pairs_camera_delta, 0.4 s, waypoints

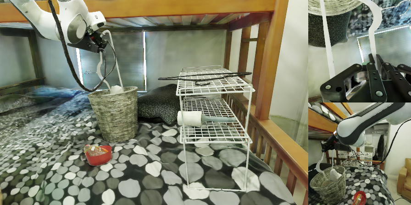R -280 -281 996, 9 29 95, -95 -27 17, 10. Camera 511, -1 -95 -30

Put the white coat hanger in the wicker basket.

position x=+54 y=+50 z=+63 rotation rx=-6.8 ry=-3.4 rz=+7.2 grip=-10
